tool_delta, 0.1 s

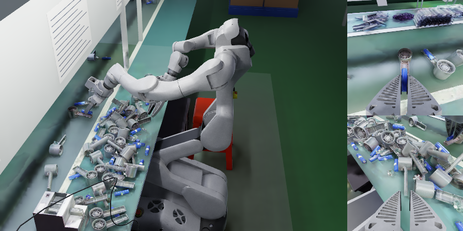R -122 1186 1752, -45 82 -35, -62 -1 78, 25. L -475 1171 1761, -57 79 21, 35 0 94, 16. Base. Camera 1234, 0 56 83, 100 0 0

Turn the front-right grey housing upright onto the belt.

R497500508500500500499 L500501507500500500493 B500500500
